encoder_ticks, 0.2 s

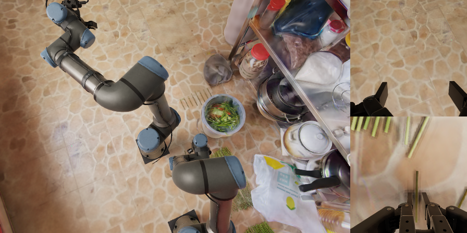R joints -16 -129 -128 -13 90 152, 254 150 17, 0 0 -100, -98 -19 0, 16. L joints 26 -100 -90 -58 69 40, -77 930 490, 17 47 -87, 94 -33 0, 87. Camera 43 9 1406, 12 28 -95, 91 -41 0
1861,585,586,1900,3070,3777,16,2342,908,1025,1390,2838,2502,87

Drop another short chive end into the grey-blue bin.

1862,582,587,1902,3070,3778,4,2342,908,1025,1390,2838,2502,87
